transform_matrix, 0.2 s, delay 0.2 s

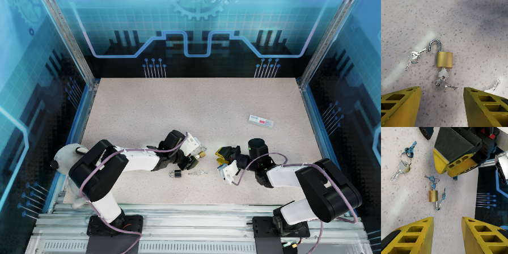R 257 -87 80, 41 80 -43, 42 26 87, 28. L 276 24 41, 36 -56 -75, -80 -59 5, 46. Camera -166 19 938, 55 1 -83, 1 -100 -1
right matrix: -0.808 0.421 0.412 0.257 0.542 0.256 0.800 -0.087 0.231 0.870 -0.435 0.080; gripper: 0.028
left matrix: 0.471 -0.804 0.362 0.276 -0.584 -0.592 -0.556 0.024 0.661 0.051 -0.748 0.041; gripper: 0.046

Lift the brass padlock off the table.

right matrix: -0.865 0.322 0.385 0.252 0.467 0.233 0.853 -0.081 0.185 0.918 -0.352 0.101; gripper: 0.026
left matrix: 0.468 -0.774 0.427 0.291 -0.557 -0.633 -0.537 0.018 0.686 0.013 -0.727 0.052
